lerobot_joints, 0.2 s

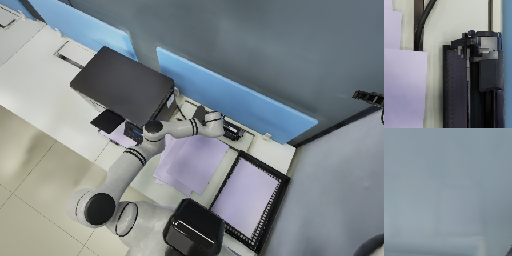R joints 122 56 -85 1 -144 -98 170, 526 -232 604, 62 9 -78, 13 -99 -1, 62. L joints -72 -106 -50 -45 -50 61 39, 518 87 84, 42 0 -91, 91 1 42, 18. Camera 132 38 1003, 29 16 -94, 49 -87 0
{"right_j1.pos": 122.5, "right_j2.pos": 56.1, "right_j3.pos": -84.8, "right_j4.pos": 0.6, "right_j5.pos": -143.6, "right_j6.pos": -97.6, "right_j7.pos": 170.5, "right_grip.pos": 100, "left_j1.pos": -72.2, "left_j2.pos": -105.8, "left_j3.pos": -49.8, "left_j4.pos": -44.7, "left_j5.pos": -49.6, "left_j6.pos": 61.2, "left_j7.pos": 39.1, "left_grip.pos": 29}

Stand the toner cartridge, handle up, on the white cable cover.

{"right_j1.pos": 122.5, "right_j2.pos": 56.1, "right_j3.pos": -84.8, "right_j4.pos": 0.6, "right_j5.pos": -143.6, "right_j6.pos": -97.6, "right_j7.pos": 170.5, "right_grip.pos": 100, "left_j1.pos": -71.5, "left_j2.pos": -107.1, "left_j3.pos": -52.2, "left_j4.pos": -44.3, "left_j5.pos": -46.9, "left_j6.pos": 61.8, "left_j7.pos": 40.3, "left_grip.pos": 0}
